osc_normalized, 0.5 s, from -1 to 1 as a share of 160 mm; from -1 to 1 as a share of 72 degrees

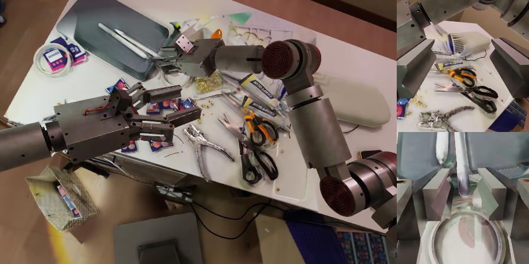R 629 -79 53, 49 50 -71, 72 -70 0, 27. L 420 -94 238, 26 -93 -25, -84 -35 43, 53. Camera 265 -27 640, 23 -19 -95, -15 -97 16

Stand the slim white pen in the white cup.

[0.000, 0.010, -0.003, 0.002, 0.000, 0.006, 1.00, 0.000, 0.000, 0.000, 0.000, 0.000, 0.000, -0.31]
